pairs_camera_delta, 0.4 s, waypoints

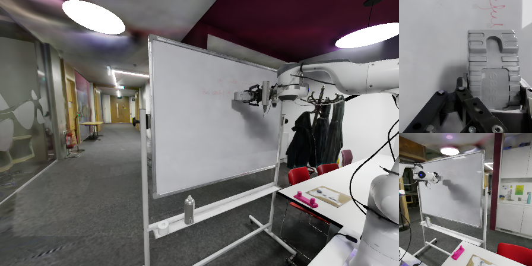R 304 -246 946, -76 -6 65, 1 -100 -8, 56. Camera 639, 4 -99 -14

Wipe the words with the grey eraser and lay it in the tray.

position x=+1 y=-14 z=-8 rotation rx=+2.0 ry=-1.1 rz=-0.1 grip=-40
